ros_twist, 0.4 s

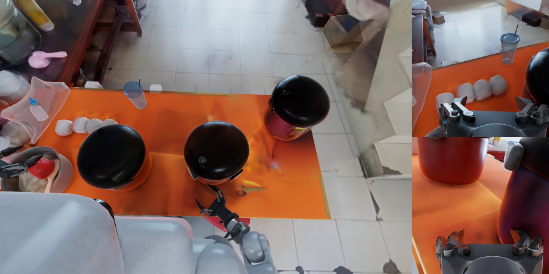R 192 -178 59, 62 63 -47, 77 -60 21, 86. L 298 459 267, 76 -29 -59, -37 -93 -2, 89. Camera 107 -175 931, 38 -1 -92, 3 -100 2

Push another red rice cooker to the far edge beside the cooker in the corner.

right_twist: {linear: {x: 0.029, y: 0.008, z: 0.001}, angular: {x: 0.03, y: 0.01, z: -0.07}}
right_gripper: {position: 0.089}
left_twist: {linear: {x: 0.000, y: 0.000, z: 0.000}, angular: {x: 0.00, y: 0.00, z: 0.00}}
left_gripper: {position: 0.089}
